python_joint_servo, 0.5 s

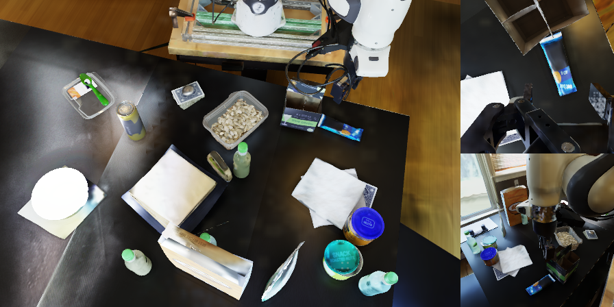R joints 47 -2 -12 -149 -2 147 -11, 357 256 196, 1 0 -100, -76 65 -1, 65. Camera 970 6 1001, -44 -5 -89, -10 99 0
arm.servo_j([0.824, -0.041, -0.206, -2.603, -0.033, 2.570, -0.199])
arm.gripper.move(0.065)

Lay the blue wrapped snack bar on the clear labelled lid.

arm.servo_j([0.853, 0.215, -0.139, -2.440, 0.027, 2.647, -0.373])
arm.gripper.move(0.064)
